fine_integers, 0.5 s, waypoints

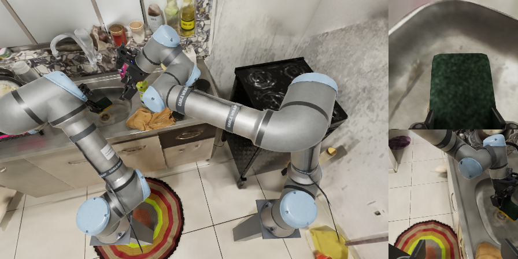R 441 288 412, -4 67 -75, 100 6 -1, 88. L 659 568 28, 34 -35 -87, -72 -69 -1, 65. Camera -128 30 1039, 52 -3 -85, -3 -100 2
44052,28787,41232,-17391,-18356,-6585,8760,65946,56789,2755,26313,-11298,6945,6539

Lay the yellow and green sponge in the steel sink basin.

44055,28784,41222,-17411,-18372,-6570,8759,66998,58627,-9615,27595,-8175,7857,2560
